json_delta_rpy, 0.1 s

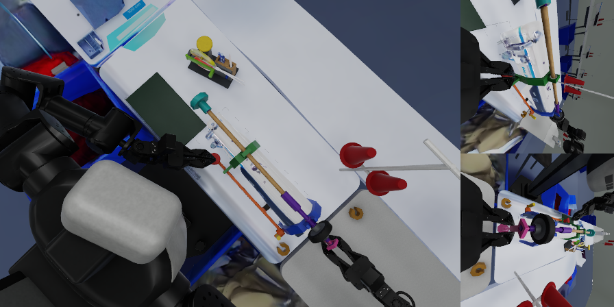R 329 -452 177, 2 70 -71, 100 -3 0, 16. L 250 -4 164, 56 -66 -50, -66 -72 22, 0. Camera 263 -78 1104, 5 5 -100, 71 -70 0

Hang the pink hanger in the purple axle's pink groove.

{"right": {"position": {"x": -0.3, "y": 1.3, "z": 0.1}, "grip": 0.00}}
